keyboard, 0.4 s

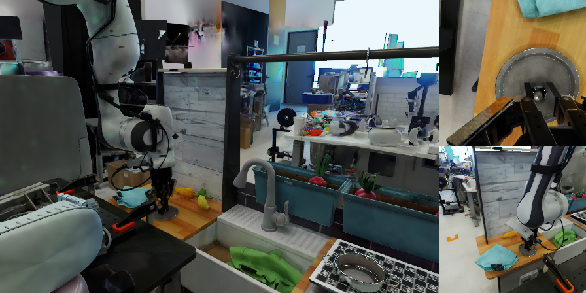R -189 442 829, -1 100 0, 42 0 91, 18. Camera 459, 0 26 96, 100 0 0

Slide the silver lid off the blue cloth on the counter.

> r3 s1 x14
